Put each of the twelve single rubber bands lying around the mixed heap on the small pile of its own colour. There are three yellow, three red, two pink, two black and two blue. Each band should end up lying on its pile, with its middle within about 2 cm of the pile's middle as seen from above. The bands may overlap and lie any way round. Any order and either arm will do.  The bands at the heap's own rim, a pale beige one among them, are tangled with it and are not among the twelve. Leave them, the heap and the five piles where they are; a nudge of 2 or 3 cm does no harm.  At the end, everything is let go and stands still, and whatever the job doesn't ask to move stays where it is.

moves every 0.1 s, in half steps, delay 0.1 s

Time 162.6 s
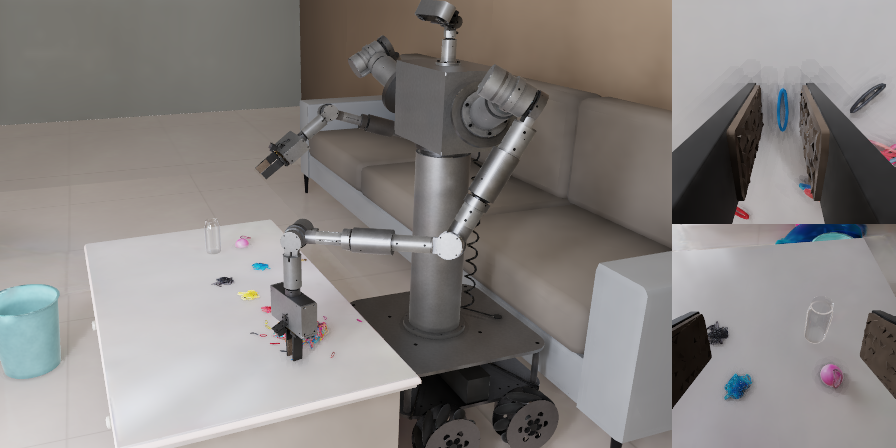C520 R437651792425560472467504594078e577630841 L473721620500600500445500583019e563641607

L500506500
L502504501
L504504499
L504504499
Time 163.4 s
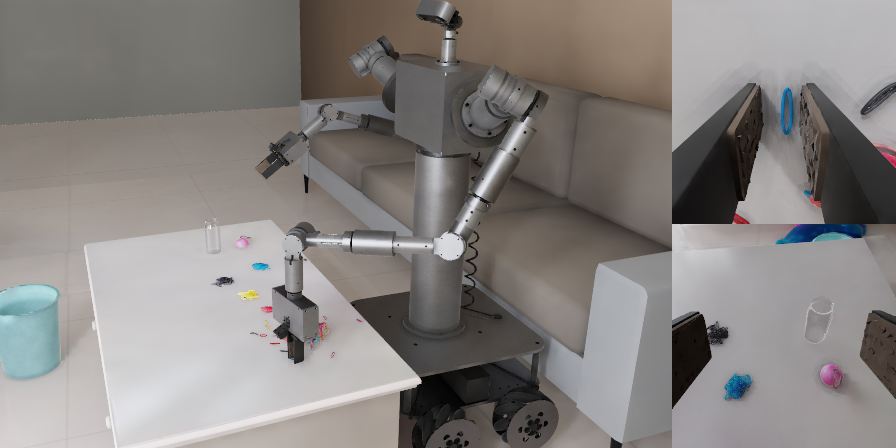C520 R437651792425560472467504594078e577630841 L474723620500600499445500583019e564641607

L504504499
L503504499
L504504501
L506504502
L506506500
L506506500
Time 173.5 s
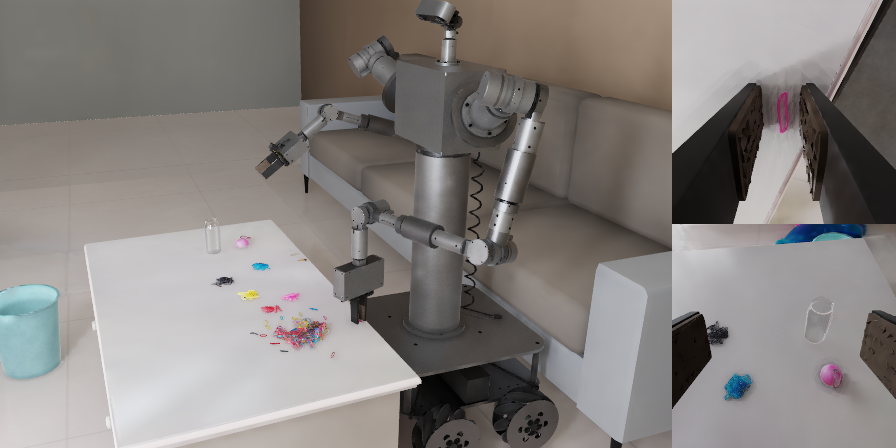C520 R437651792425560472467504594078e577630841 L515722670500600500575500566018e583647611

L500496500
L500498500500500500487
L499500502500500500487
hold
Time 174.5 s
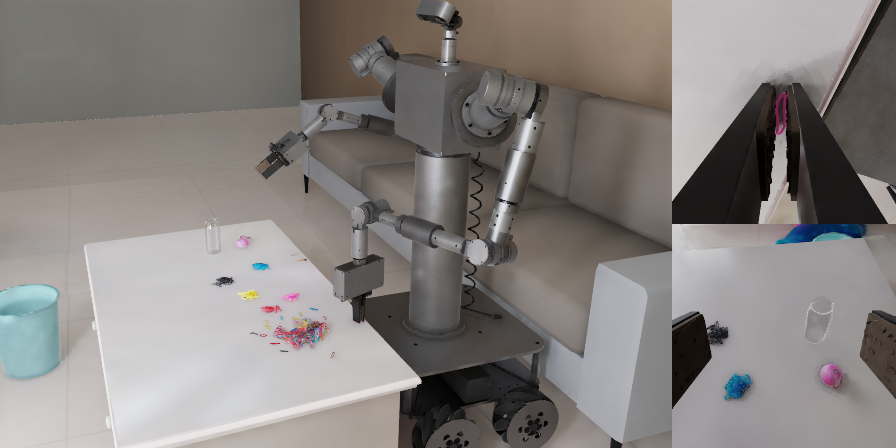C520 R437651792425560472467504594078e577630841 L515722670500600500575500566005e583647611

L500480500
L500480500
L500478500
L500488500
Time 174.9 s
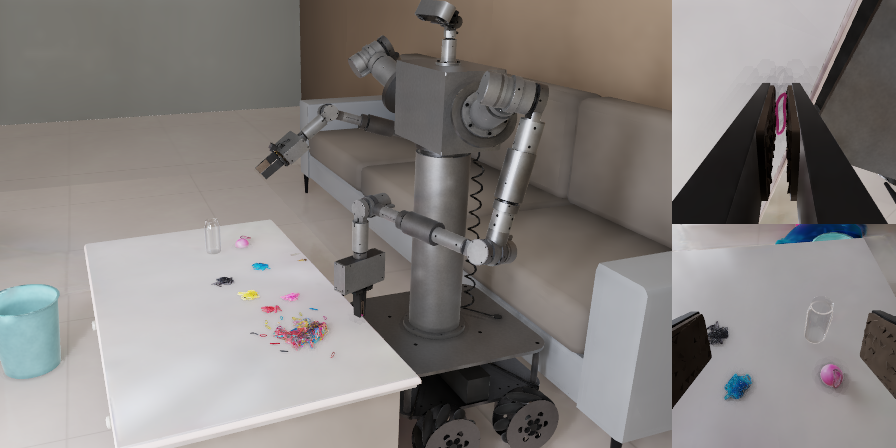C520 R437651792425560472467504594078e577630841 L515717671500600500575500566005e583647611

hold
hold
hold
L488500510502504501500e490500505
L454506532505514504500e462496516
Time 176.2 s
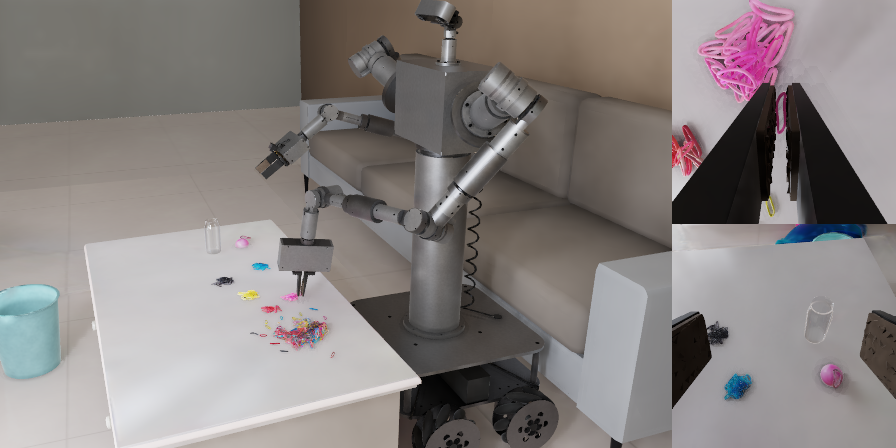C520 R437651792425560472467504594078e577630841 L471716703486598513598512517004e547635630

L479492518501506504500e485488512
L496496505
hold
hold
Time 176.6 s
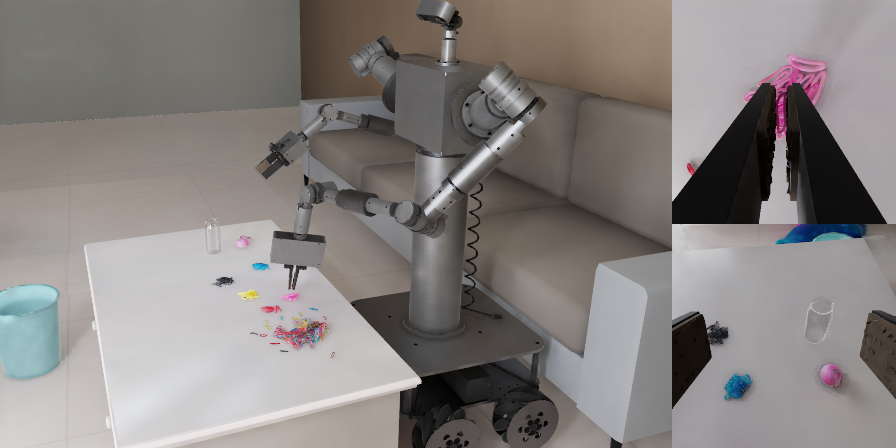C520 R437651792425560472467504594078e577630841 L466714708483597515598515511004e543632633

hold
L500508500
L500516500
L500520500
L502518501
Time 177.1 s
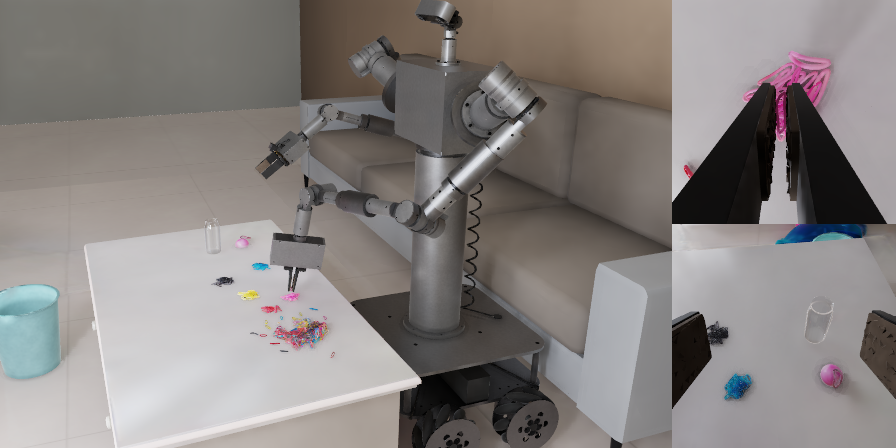C520 R437651792425560472467504594078e577630841 L466716707483597515598516512004e543632633

L502510501e488492491
L500504500501502498514e488492491
L498500499500502500514
L500500500500500500505
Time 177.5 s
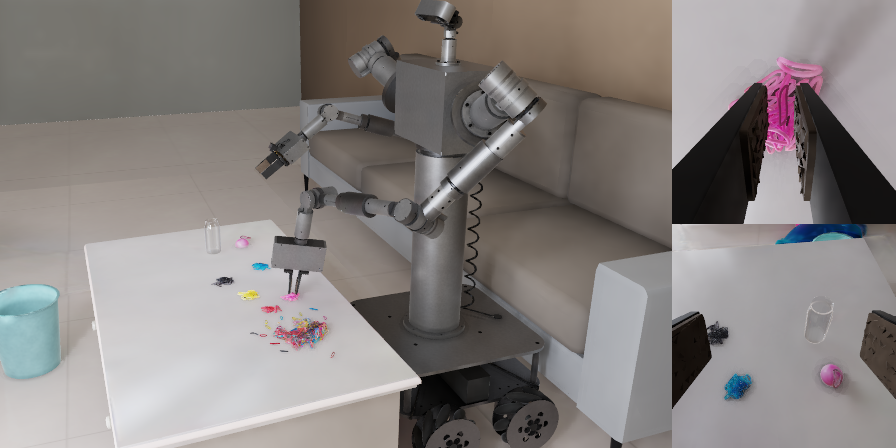C520 R437651792425560472467504594078e577630841 L466718708484598515598515511015e542631633

hold
hold
hold
L500490500
L500480500
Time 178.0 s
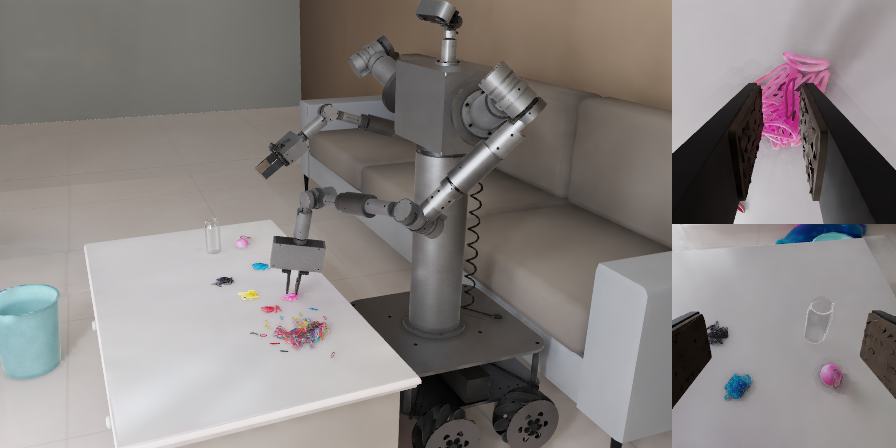C520 R437651792425560472467504594078e577630841 L466718708483597515598515511018e542631633

L500476500
L499476502
L498476499e485490484
L500476500e483488481
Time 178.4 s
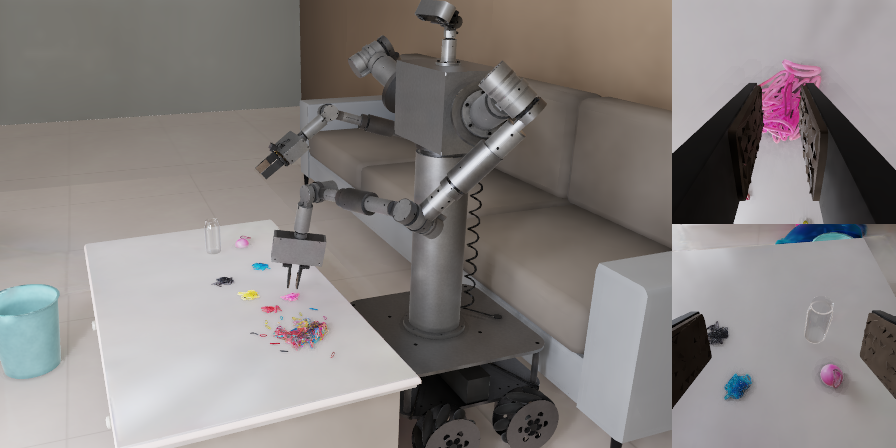C520 R437651792425560472467504594078e577630841 L467713709484597515598515511018e542631632

L499486497
L498496499
hold
hold
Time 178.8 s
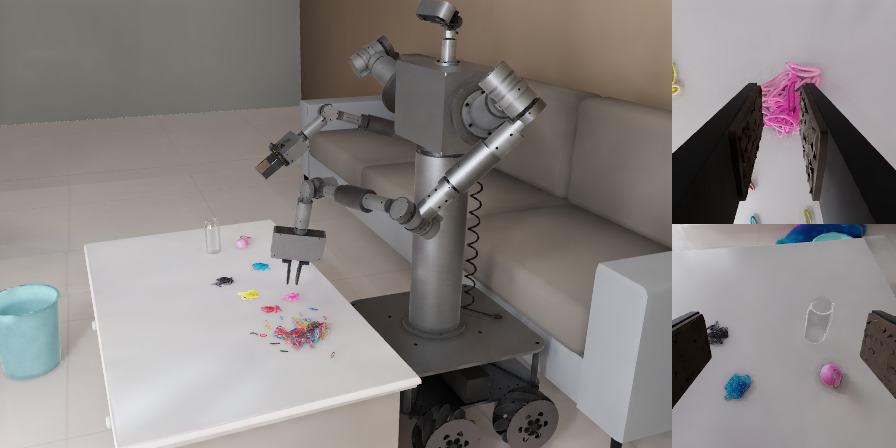C520 R437651792425560472467504594078e577630841 L466711708484597515598515511018e540629629

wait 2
L502502488e505504491
L509506452499504497500e513512469
L518514404496510494500e528520440
L527520361492512493500e545526416
L543522330492516493500e562528399
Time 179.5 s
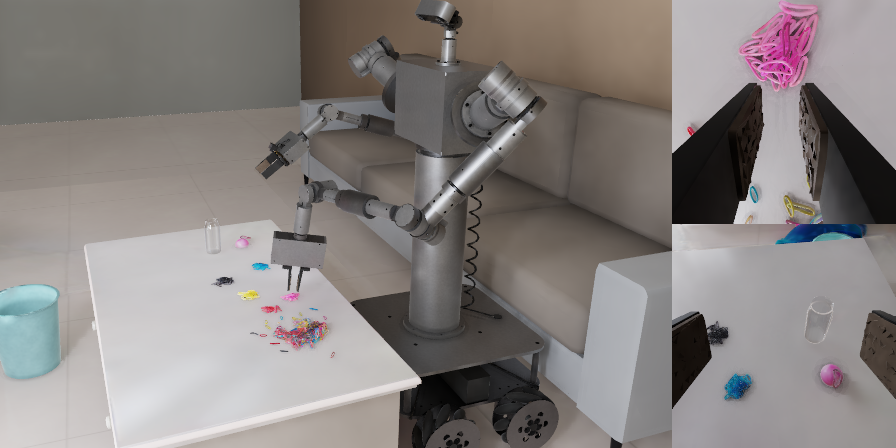C520 R437651792425560472467504594078e577630841 L469712695487598514599513505018e544632621

L560520307491518490500e580526386
L573514294489518490500e590518386
L581506300486520491500e597508393
L587498314486520491500e594500404
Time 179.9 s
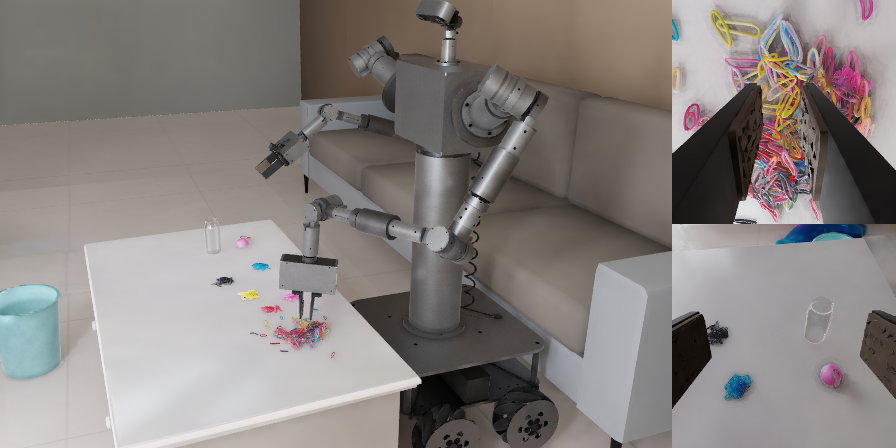C520 R437651792425560472467504594078e577630841 L481714656494600508599507488018e560636599

L581492342488518491500e586494421
L565490381491514495500e569490440
L542494430495508496500e543492464
L518498473e516498487
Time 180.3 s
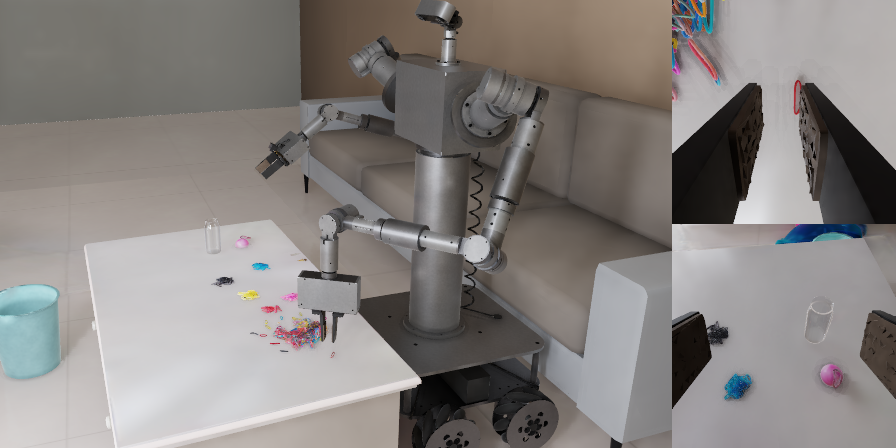C520 R437651792425560472467504594078e577630841 L495713626500600500597500476018e575635584

L504500495
hold
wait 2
L500510500
L501522503
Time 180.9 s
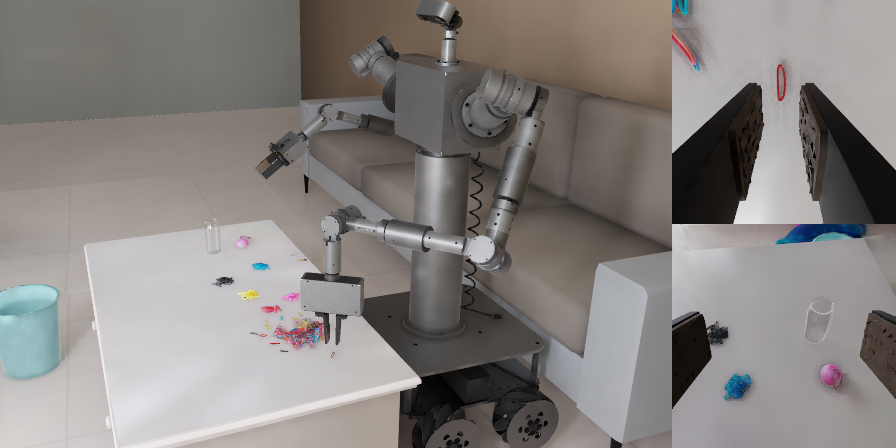C520 R437651792425560472467504594078e577630841 L497713624500600500597500476018e577635583

L501528503
L501528503
L502528501
L502528501
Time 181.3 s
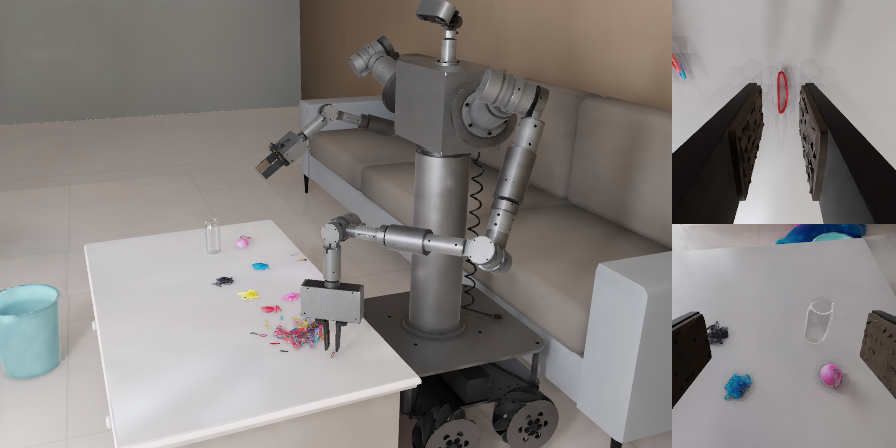C520 R437651792425560472467504594078e577630841 L497718624500600500597500476018e577636584

L502522501
L500516500
L500512500
L500508500
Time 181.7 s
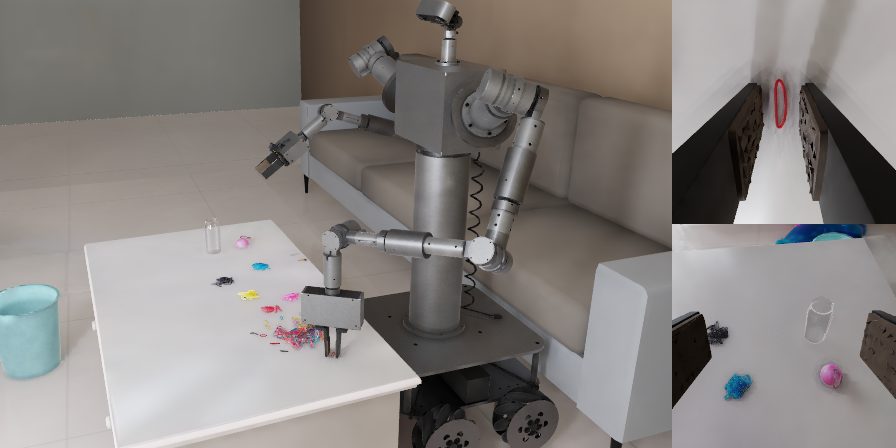C520 R437651792425560472467504594078e577630841 L497722625500600500597500476018e578636585

L500502500
L499498502
L500498500498500499487
L500500500498500499487
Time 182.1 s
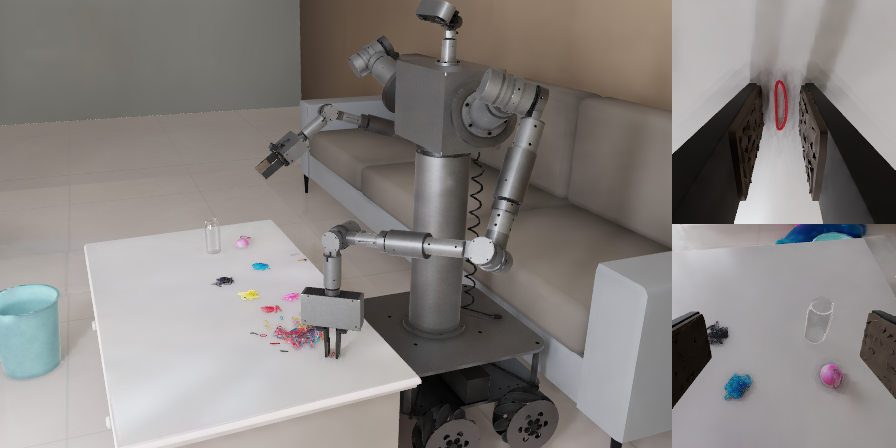C520 R437651792425560472467504594078e577630841 L497723625500600500597500475012e578636585

hold
hold
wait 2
L500490500500500500505
L500478500
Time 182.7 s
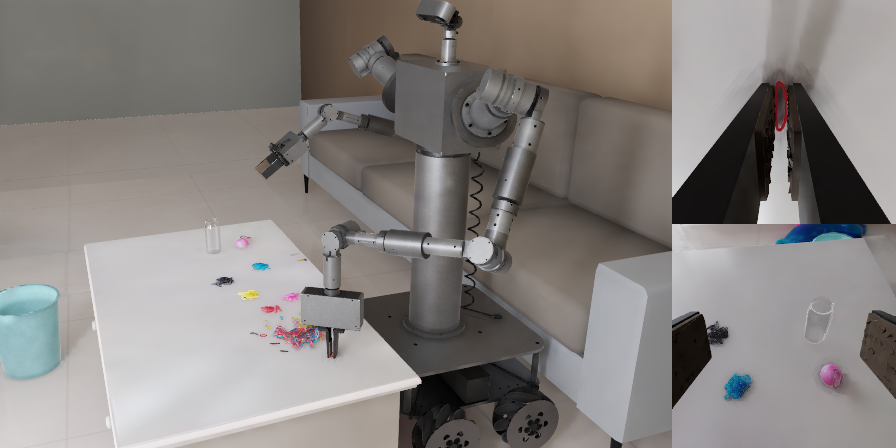C520 R437651792425560472467504594078e577630841 L497722625500600499597499475005e577636585

L500474500
L500476500
L500476500
L500476500
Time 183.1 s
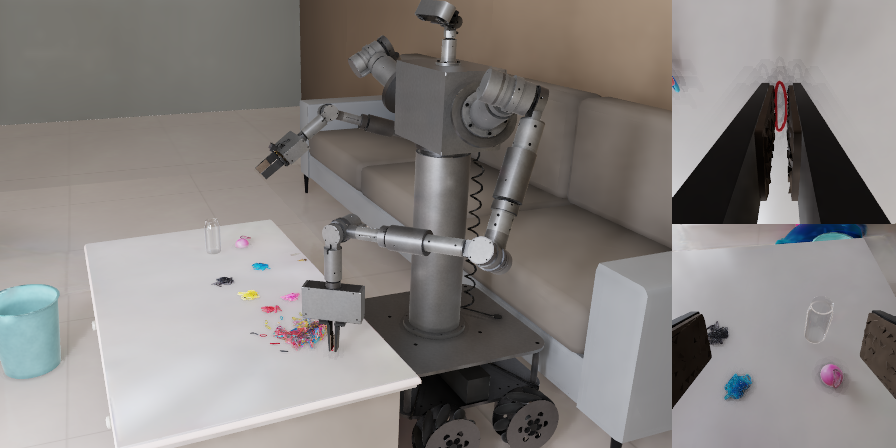C520 R437651792425560472467504594078e577630841 L498718626501600500597499475005e577636584

L498476499
L498474499
L500474500
L500476500
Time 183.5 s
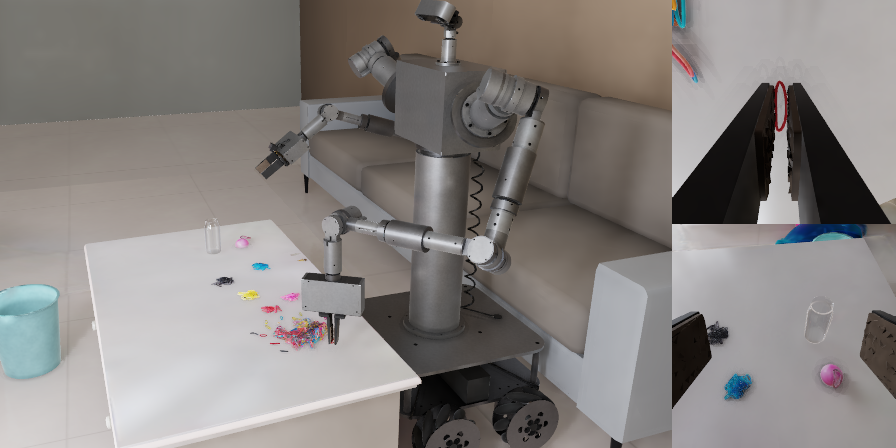C520 R437651792425560472467504594078e577630841 L497713626501600500597499475005e577635583

L500486500
L498496499
hold
hold
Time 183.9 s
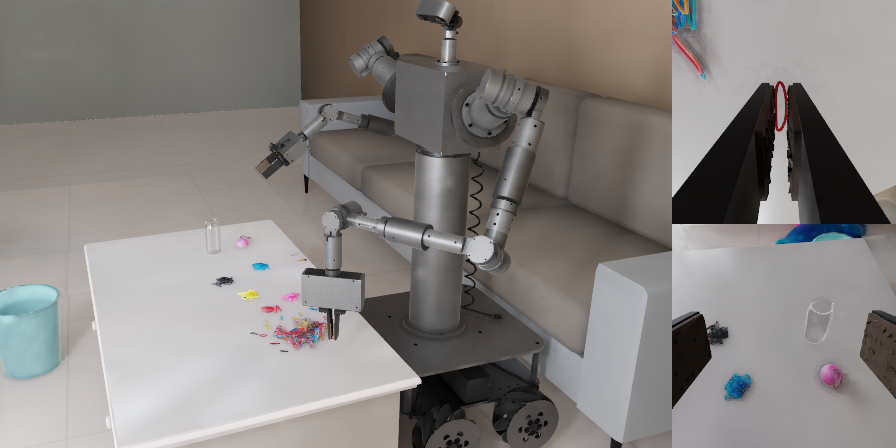C520 R437651792425560472467504594078e577630841 L497710626501600500597499475005e576635583

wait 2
L491502507501498503500e496502505
L469508527503494503500e476504519
L440514555505488504500e447506540
L412516585507482505500e424506562
L396516611509480505500e409502580
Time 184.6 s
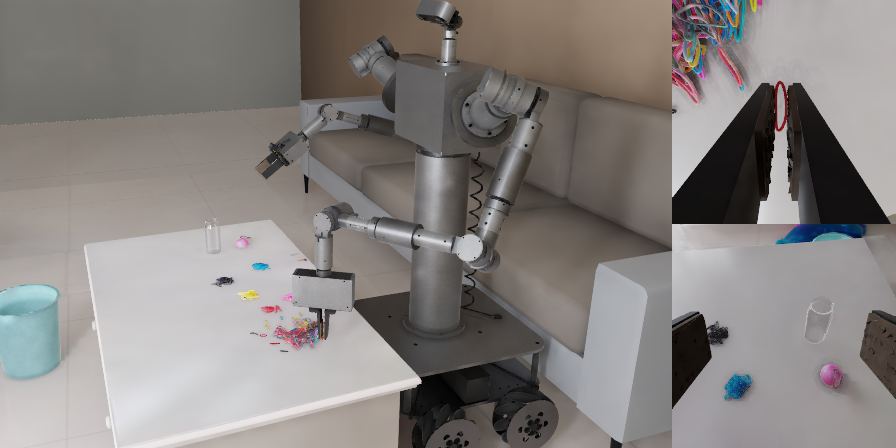C520 R437651792425560472467504594078e577630841 L488713632499600502598502483005e569635589

L392512629508480507500e403492592
L394506640508480507500e403484603
L403500644507482505500e407476609
L417496640504482506500e418468609
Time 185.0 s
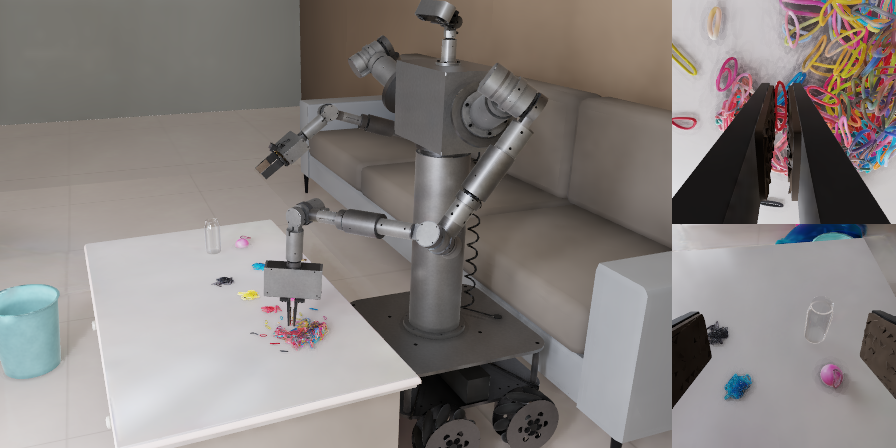C520 R437651792425560472467504594078e577630841 L467716658494600507600506499005e551634607

L434492629504484506500e434466599
L450490607502490505500e450466586
L467492579501492504500e465472566
L482494549e481482542
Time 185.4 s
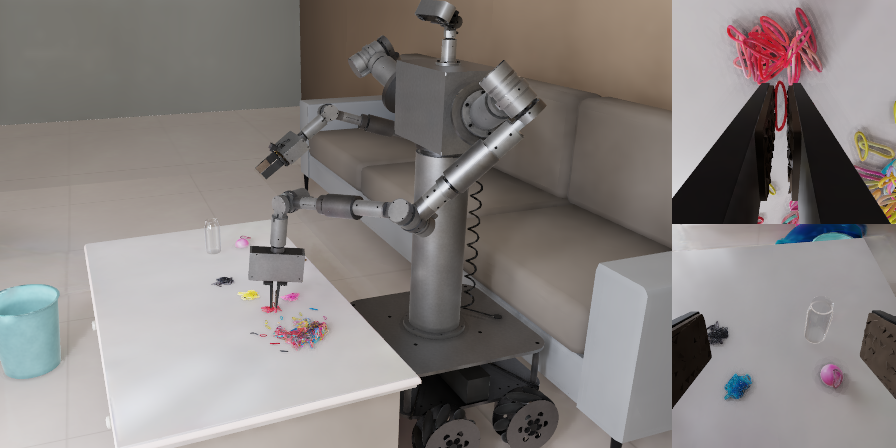C520 R437651792425560472467504594078e577630841 L454715682490599508599509510005e538628626

L493496519e491492518
L498498506
hold
hold
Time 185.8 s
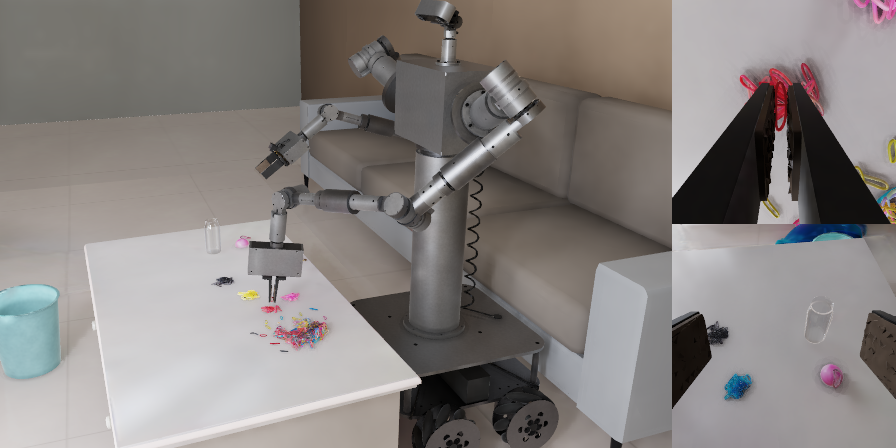C520 R437651792425560472467504594078e577630841 L453715687489599508599510511005e536626630

hold
L500506500
L500510500
L498510499
L498508499
L499506497
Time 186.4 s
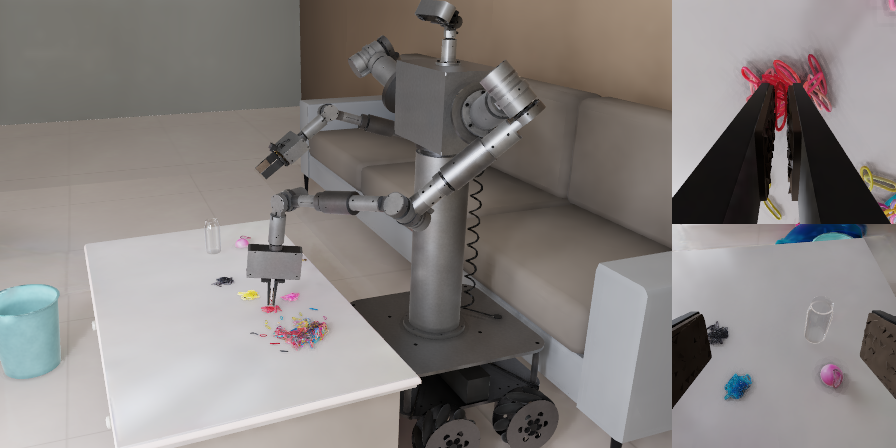C520 R437651792425560472467504594078e577630841 L453716686489599508599510512005e536626631

L500506500
L500508500
L500508500
L500506500e491492495
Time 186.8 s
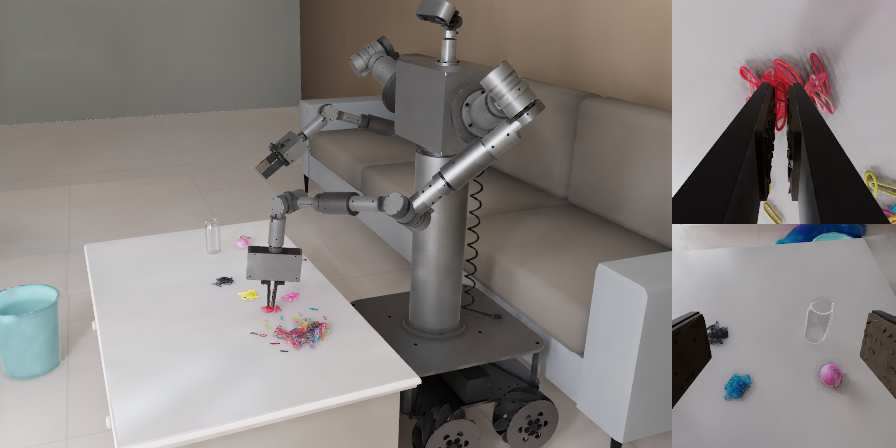C520 R437651792425560472467504594078e577630841 L453718686489599508599510512005e536626631

Le490490492
L498500499500500500514
L498500499500500500513
hold
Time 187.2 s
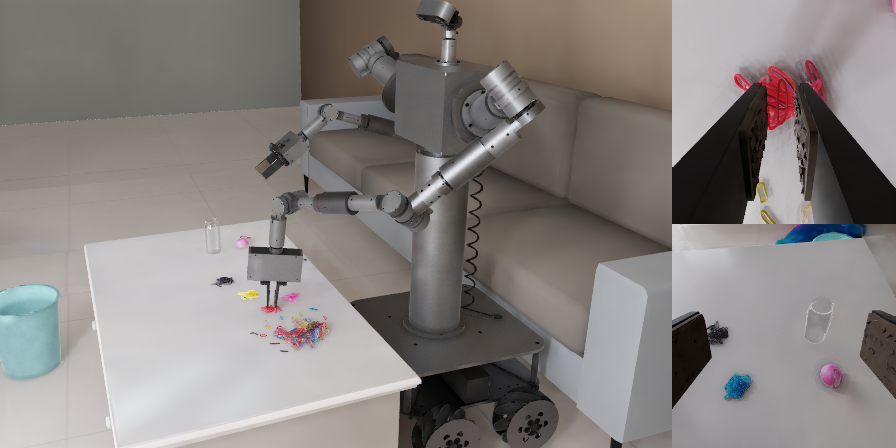C520 R437651792425560472467504594078e577630841 L453718687489599508599510511016e535625630

hold
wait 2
L500490500
L500480500
L500486500
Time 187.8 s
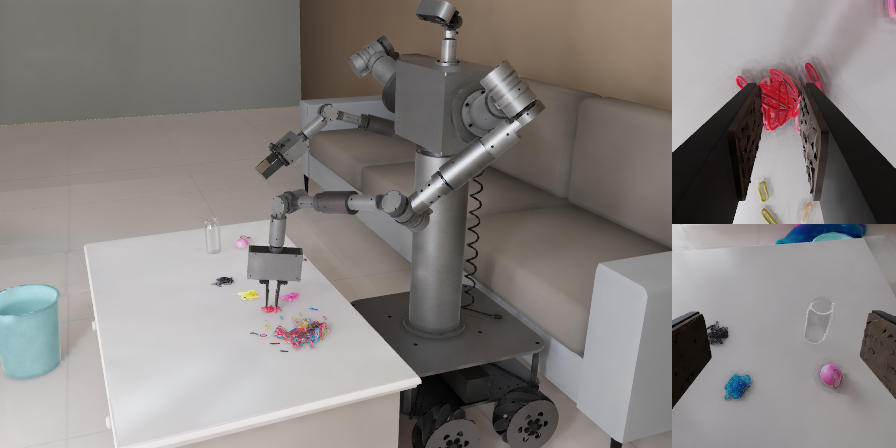C520 R437651792425560472467504594078e577630841 L453717687489599508599510511018e535625630

hold
hold
hold
L498500482499490497500e499498497
L497500444497466490500e495496483
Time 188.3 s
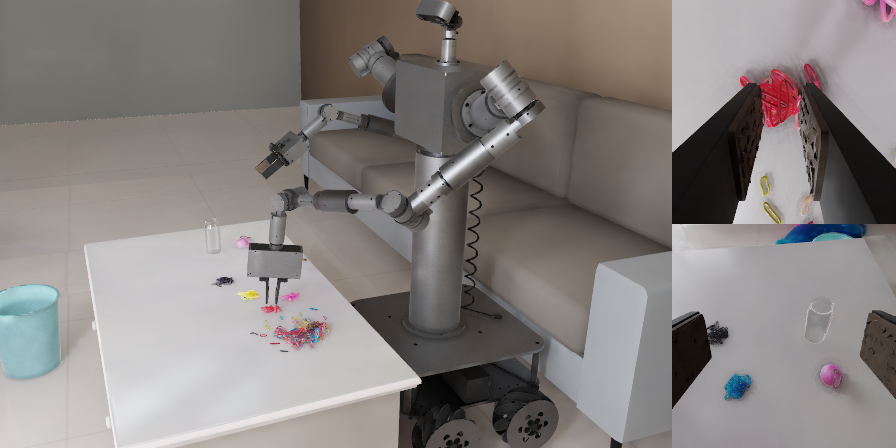C520 R437651792425560472467504594078e577630841 L453716687489599508599510512018e535625629

L497500403495444485500e494494470
L498498382493434485500e494494464
L503494393494438487500e496494464
L503494429497458490500e496496475
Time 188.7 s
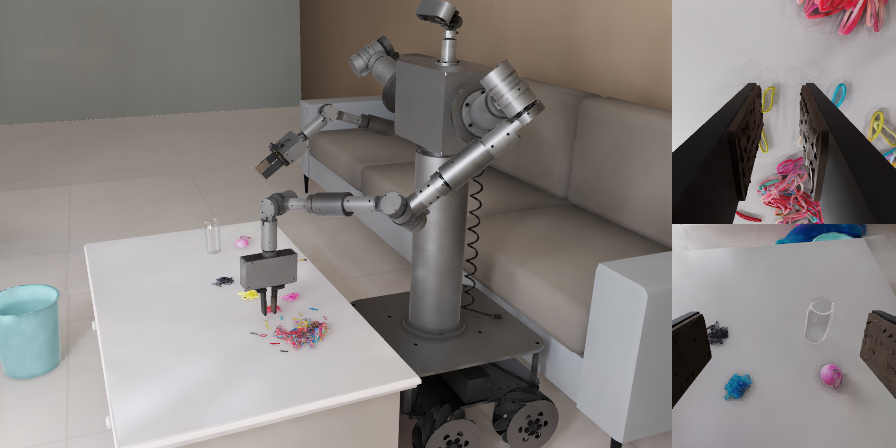C520 R437651792425560472467504594078e577630841 L453716667497600501586502551018e533624624

L500498470498484495500e496496492
L498500493
hold
hold
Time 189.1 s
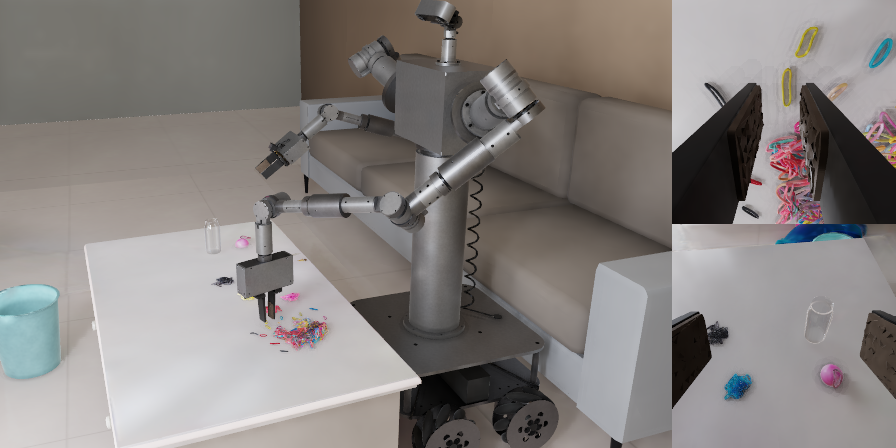C520 R437651792425560472467504594078e577630841 L453715660500600499579500561018e533623621

hold
L501508503
L501514504
L501518504502502501500
L501518504
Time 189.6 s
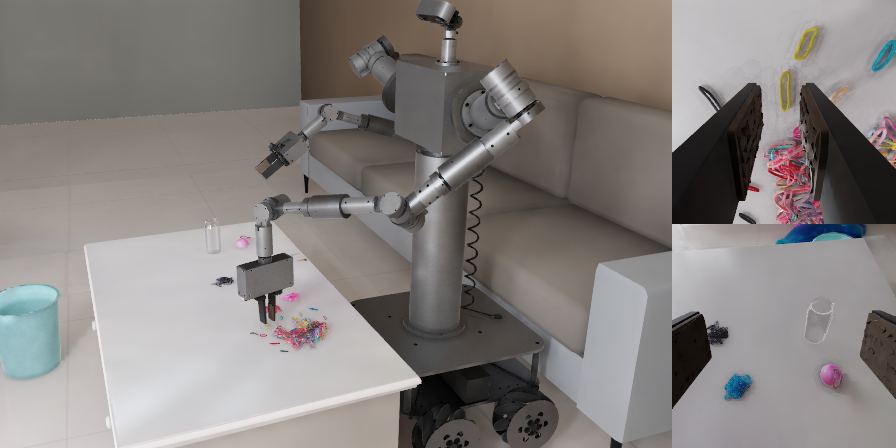C520 R437651792425560472467504594078e577630841 L453717660500600500579500561018e533623622

L501520503
L501520504
L501516503
L501514503
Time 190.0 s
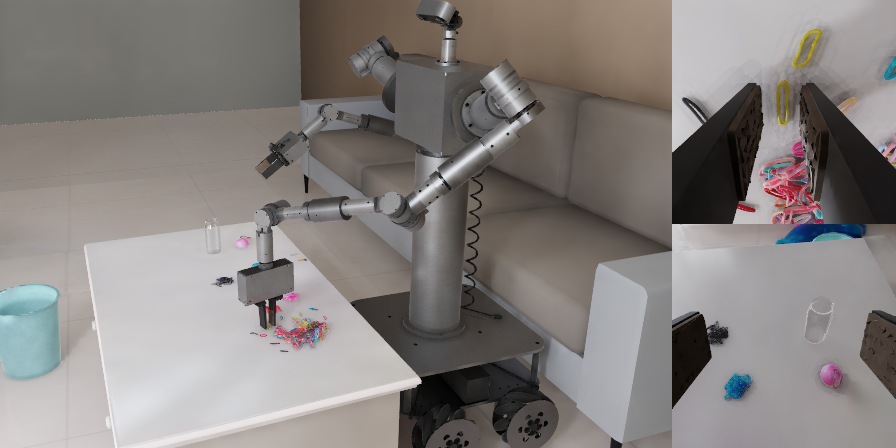C520 R437651792425560472467504594078e577630841 L453721661500600500579500561018e533623624

L499512502
L500510500
L500502500
L499496502
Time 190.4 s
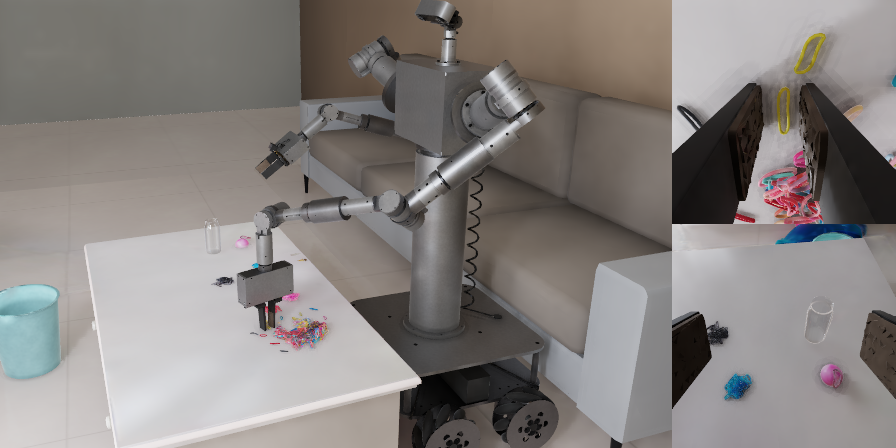C520 R437651792425560472467504594078e577630841 L453722661500600500579500561018e533623625

L500498500500500500487
L500500500500500500487
hold
hold
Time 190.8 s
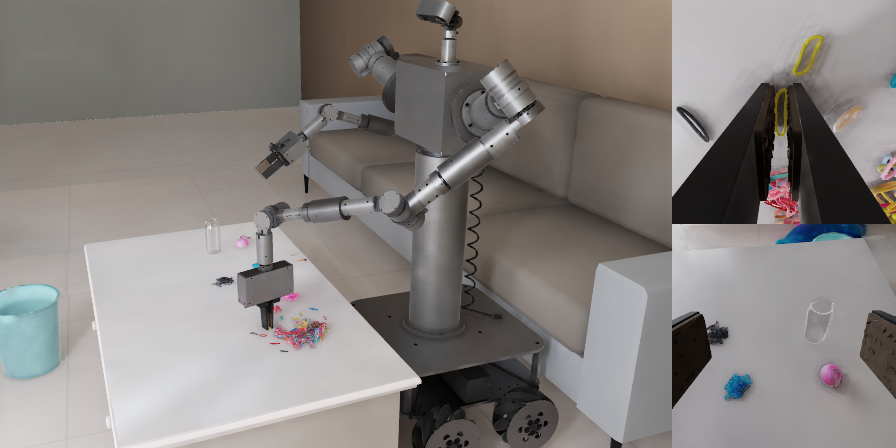C520 R437651792425560472467504594078e577630841 L453722661500600500579500561005e533623625

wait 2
L500490500500500500505
L500478500
L500474500
L501476498
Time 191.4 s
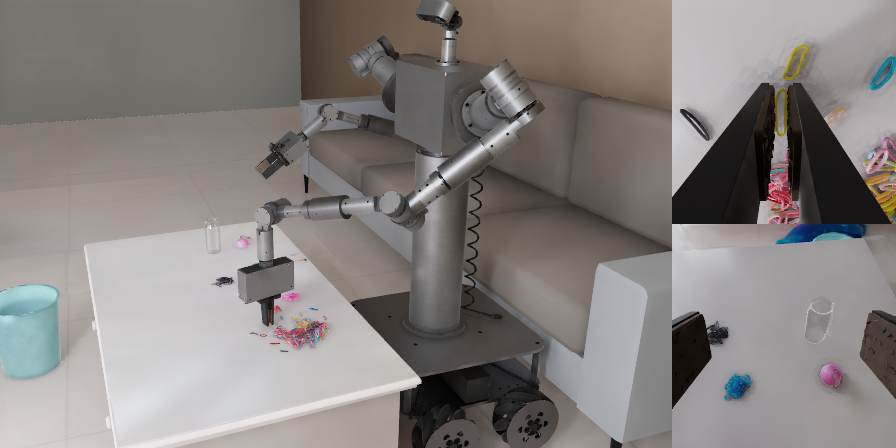C520 R437651792425560472467504594078e577630841 L453720662500600501580500560005e533623624

L500476500
L500476500
L501486498
hold
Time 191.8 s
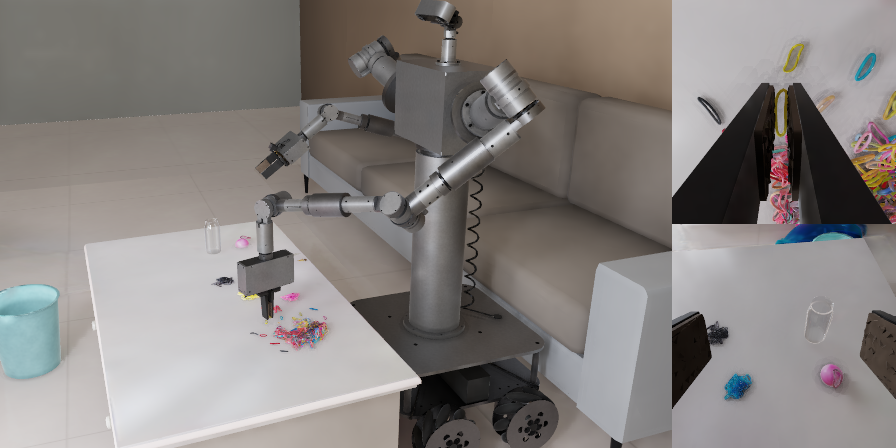C520 R437651792425560472467504594078e577630841 L453715662500600501580500560005e533623622

hold
hold
hold
L493502512501500504500e501500504
L476506549504498512500e496498518
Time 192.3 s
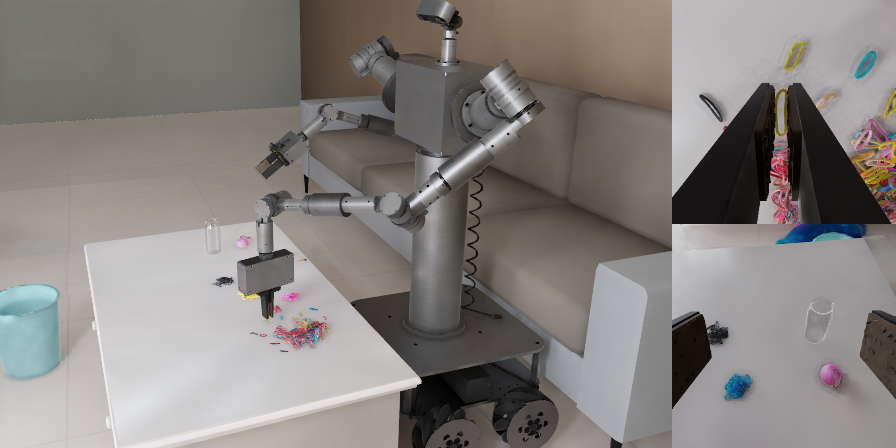C520 R437651792425560472467504594078e577630841 L453715662499600500580500560005e533623623

L458508591512496519500e491494535
L445502629518496526500e491490548
L442494649521498529500e491488554
L447488653521498529500e493488555
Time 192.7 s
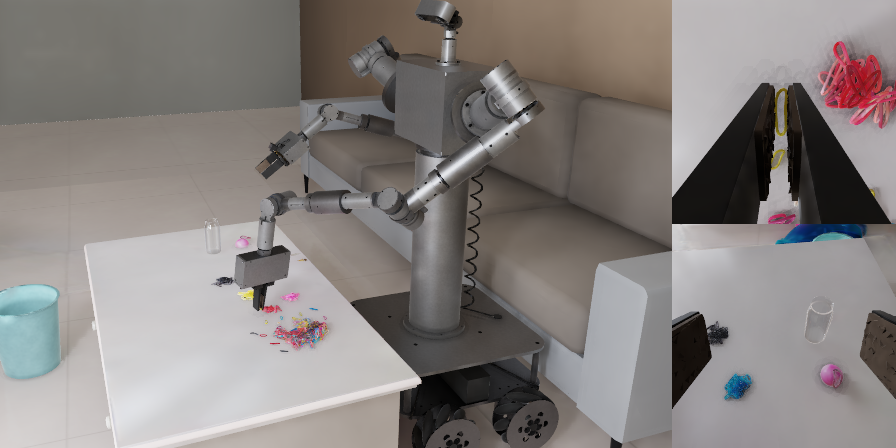C520 R437651792425560472467504594078e577630841 L443716682484598510577507564005e532622629

L457482642522498527500e494488551
L469480614520500522500e498492540
L483486570513500511500e499494525
L494494528e498496512
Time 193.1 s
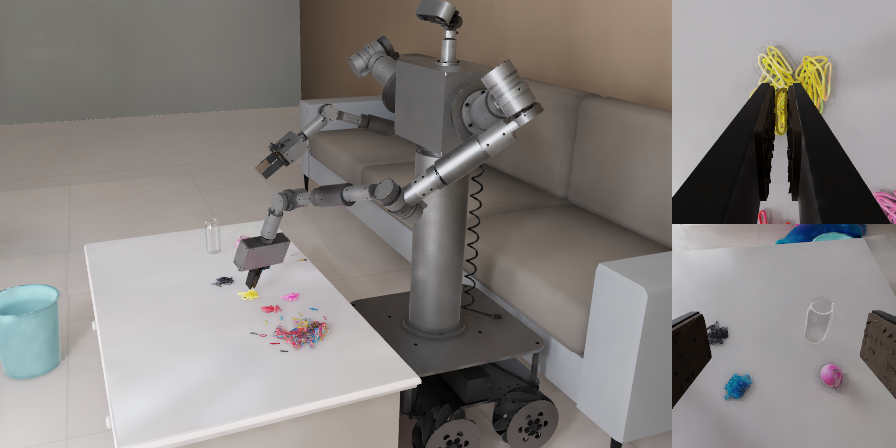C520 R437651792425560472467504594078e577630841 L435713709467591524575510566005e531620638

L498498506
hold
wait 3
L499508497
L499512497
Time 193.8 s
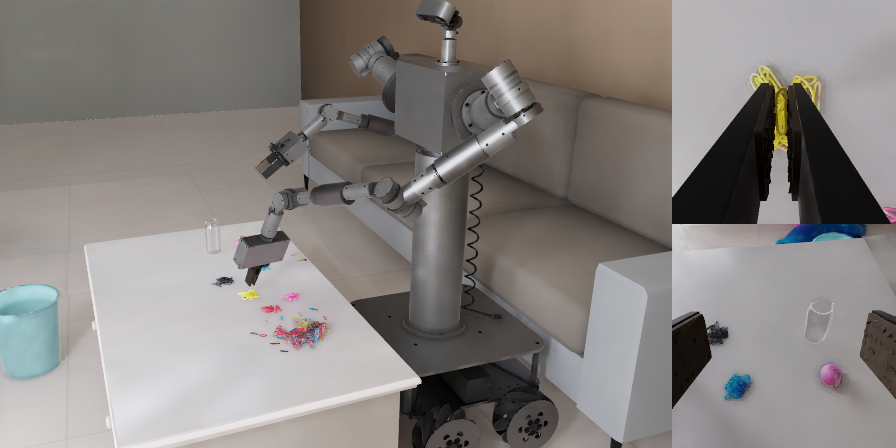C520 R437651792425560472467504594078e577630841 L435713711466591525574509566005e531620639

L499514497
L498510499
L498508499
L500510500
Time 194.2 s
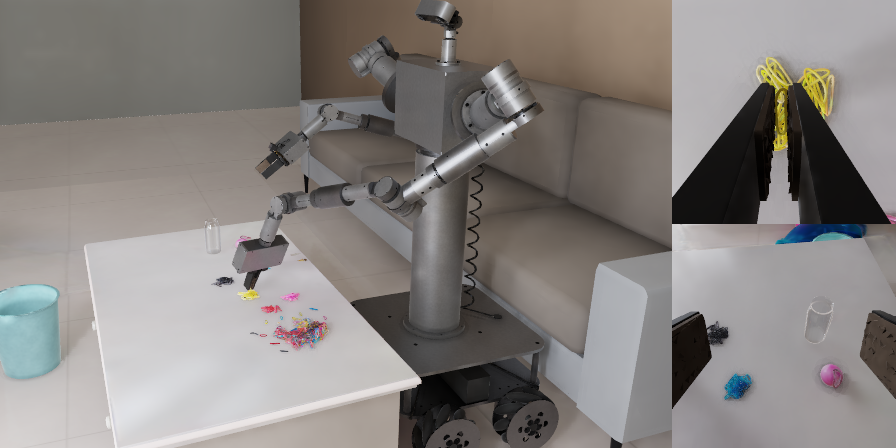C520 R437651792425560472467504594078e577630841 L434715709466591524574510567005e531620640

L500510500
L500508500e493492502
L500508500e492490499
L498504499499500502514
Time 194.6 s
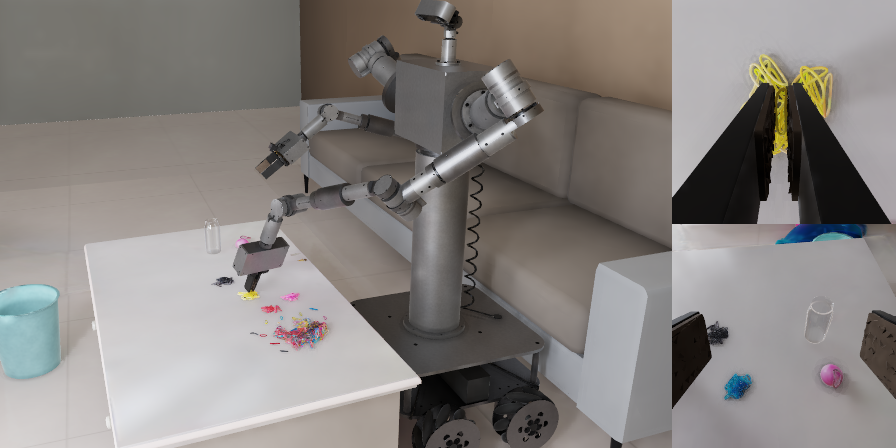C520 R437651792425560472467504594078e577630841 L435717710467591525574509566005e531619641

L498500499499500502511
hold
hold
hold
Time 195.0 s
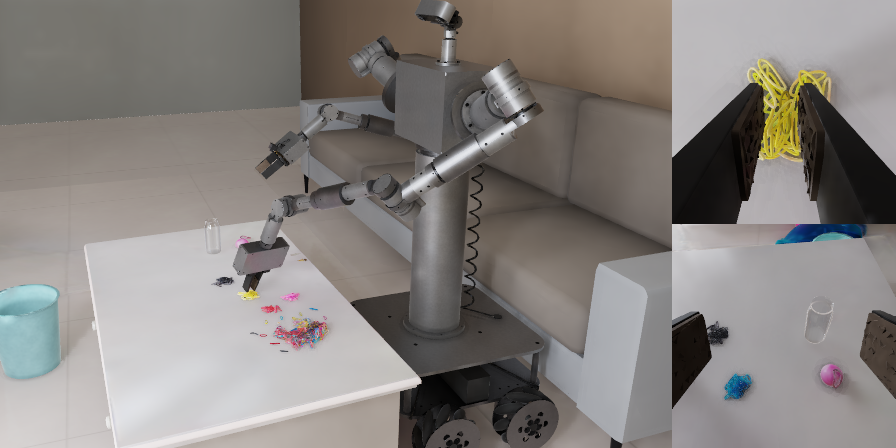C520 R437651792425560472467504594078e577630841 L434717711466591525574510566016e530619641

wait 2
L500494500
L500486500
L500482500
L500482500
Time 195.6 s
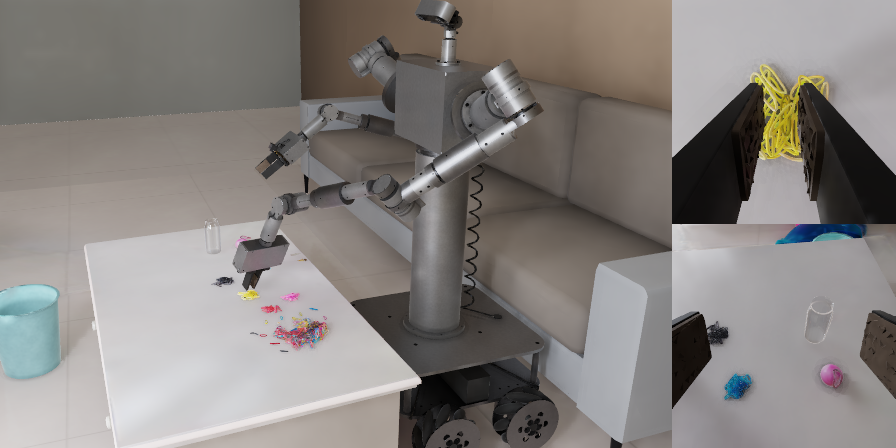C520 R437651792425560472467504594078e577630841 L434715711465590525574510566016e530619640

L501490498
hold
hold
hold
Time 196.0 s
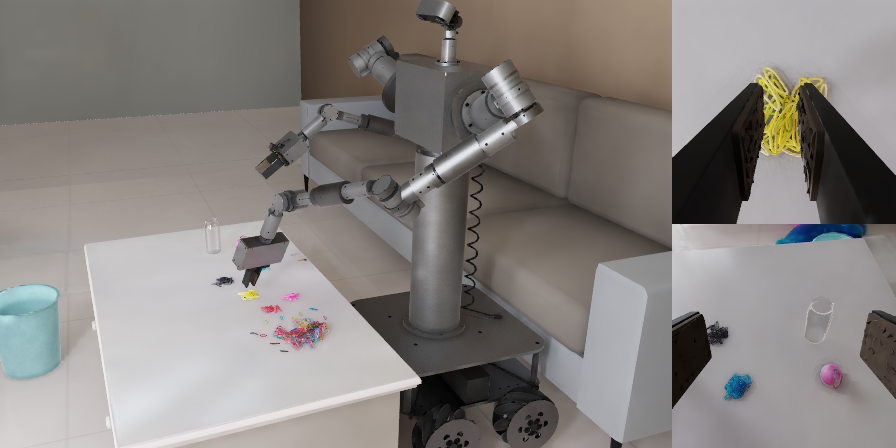C520 R437651792425560472467504594078e577630841 L434713711465590525575510566016e530619638

hold
L501504475498494495500e498500495
L504512408494480483500e499504472
L512518332489462471500e501508445
L525516284486452463500e504510425
L538508278486450463500e507510422
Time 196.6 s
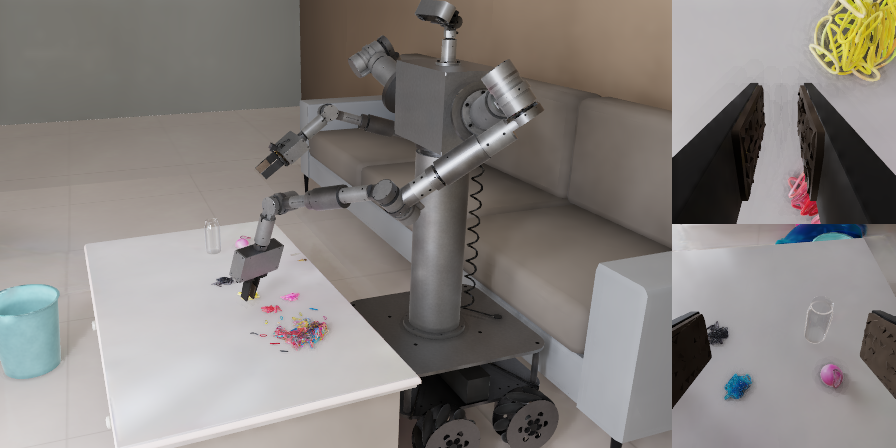C520 R437651792425560472467504594078e577630841 L436716686476596514561504579016e530620631

L545500312488456468500e510510431
L536498379492472480500e510508455
L513498452498490493500e505504481
L503500492
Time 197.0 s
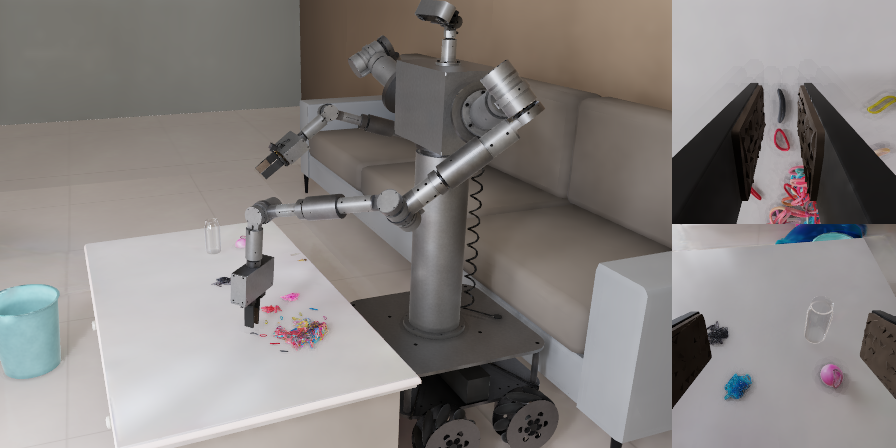C520 R437651792425560472467504594078e577630841 L443716653493600502539501592016e531621619

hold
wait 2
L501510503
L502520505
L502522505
